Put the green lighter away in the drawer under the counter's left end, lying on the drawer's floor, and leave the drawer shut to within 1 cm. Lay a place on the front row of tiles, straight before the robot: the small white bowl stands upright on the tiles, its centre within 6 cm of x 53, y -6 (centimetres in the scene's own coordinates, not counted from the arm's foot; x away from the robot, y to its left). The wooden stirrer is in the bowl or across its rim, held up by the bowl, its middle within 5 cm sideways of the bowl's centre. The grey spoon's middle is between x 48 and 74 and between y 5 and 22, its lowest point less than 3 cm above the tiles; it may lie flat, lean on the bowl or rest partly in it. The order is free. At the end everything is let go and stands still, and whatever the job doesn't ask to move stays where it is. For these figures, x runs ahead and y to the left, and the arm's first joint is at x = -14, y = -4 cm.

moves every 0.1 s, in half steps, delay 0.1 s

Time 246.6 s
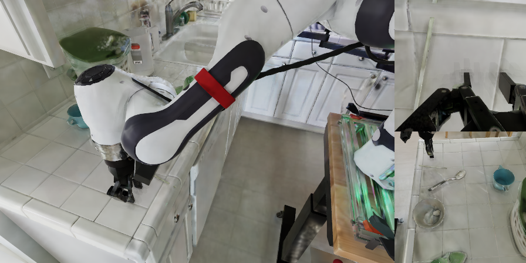C542 R461629336500600500472500404042e570516352

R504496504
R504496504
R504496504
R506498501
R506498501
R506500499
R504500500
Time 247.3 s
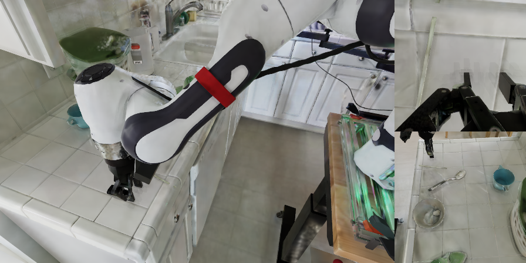C542 R461629336500600500472500404042e570516352

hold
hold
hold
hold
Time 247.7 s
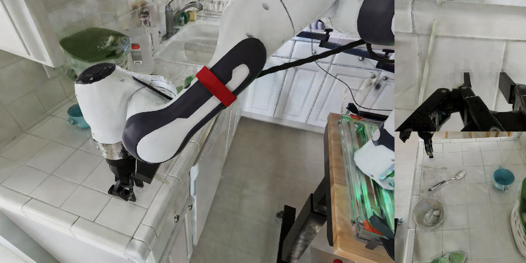C542 R462629336500600500472500404042e570515352

hold
R506484518500504500500
R514466537498508500500
R524466560498520500500
R533472569498530500500
R532484559496528500500
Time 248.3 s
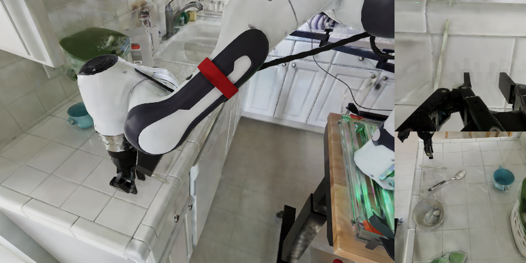C542 R463625342500600502467502406042e572512353

R529498545494526501500
R523506532492524501500
R519508524492522501500
R514508517492520503500
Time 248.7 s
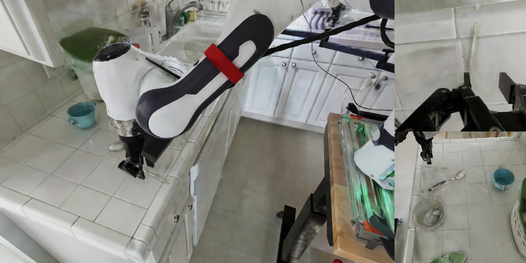C542 R467624351501600504455504411042e574507356

R509504507490516503500
R504508498490510503500
R501510492490506501500
R497516490490504501500
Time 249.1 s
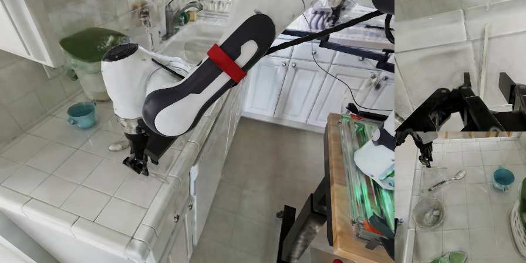C542 R469625354501600504450504414042e575505356

R495518488490504501500
R493522489490504503500
R491518489490504503500
R489516489490504503500
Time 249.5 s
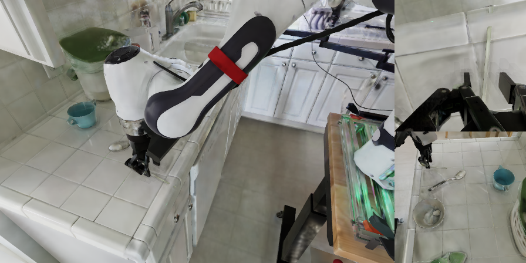C542 R470627354501600504450504414042e575505356

R489512489490504501500
R487510489490504501500
R487510489490504501500
R487510489490504501500
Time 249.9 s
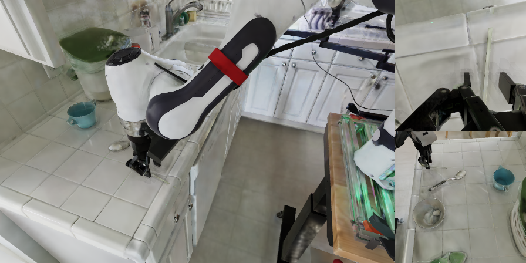C542 R470627354501600504449504414042e575505356

R487510491490502503500
R487510493494500503500
R487510495
R491506495
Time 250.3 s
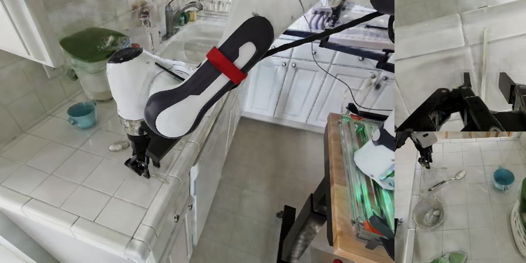C542 R470628354500600501447501415042e575506357

R491502495
R491498495
R494498497
hold
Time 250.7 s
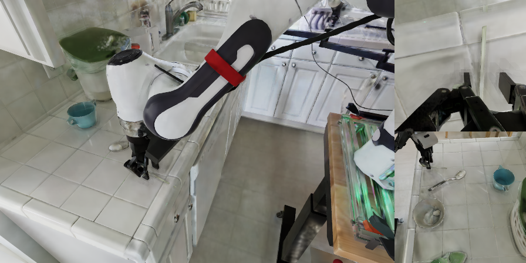C542 R469629353500600500448500415042e574506357

hold
hold
hold
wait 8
R500504500
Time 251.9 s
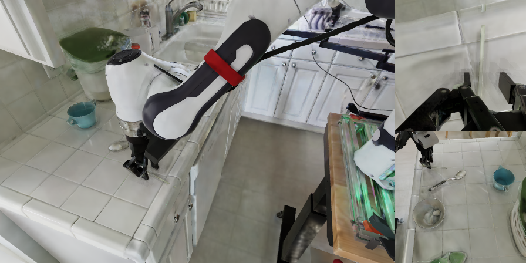C542 R469629353500600500448500415042e574507357

R500508500
R500514500
R500518500
R498520500
R496522500
R494522499
